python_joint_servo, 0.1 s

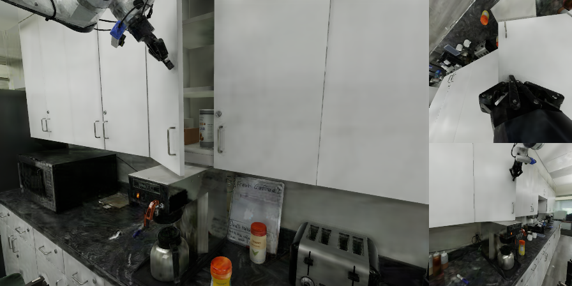R joints -1 -15 10 -100 -20 120 37, 603 41 854, 61 -24 -76, 40 92 2, 0. Camera 111 -585 688, 76 64 -14, 64 -76 1
arm.servo_j([-0.018, -0.254, 0.175, -1.742, -0.352, 2.101, 0.642])
arm.gripper.move(0.000)

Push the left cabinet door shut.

arm.servo_j([-0.021, -0.139, 0.149, -1.635, -0.325, 2.141, 0.526])
